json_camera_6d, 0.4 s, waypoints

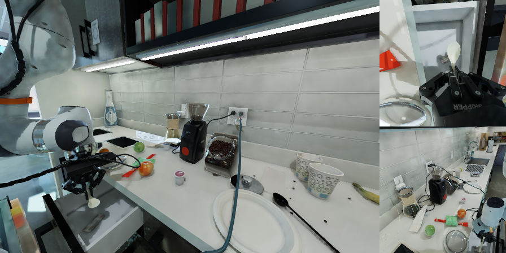R -402 273 478, -1 98 19, -58 15 -80, 11. Camera 355, 4 -98 -21
{"arm": {"position": [-0.402, 0.273, 0.478], "rotation": [0.816, 0.122, -0.565, -0.578, 0.150, -0.802], "gripper": 0.011}}

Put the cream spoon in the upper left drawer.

{"arm": {"position": [-0.401, 0.353, 0.496], "rotation": [0.817, 0.105, -0.566, -0.576, 0.165, -0.801], "gripper": 0.000}}
